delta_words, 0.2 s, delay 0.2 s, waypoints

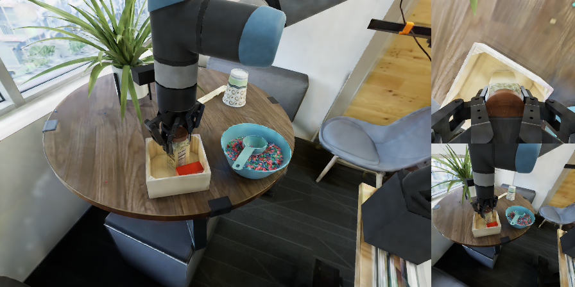R -52 327 355, 0 100 0, 71 0 71, 40. Camera 403, 7 67 74, 99 -11 0

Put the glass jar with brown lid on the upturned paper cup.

R right 1 up 27 near 1 tipaway 0 close 40
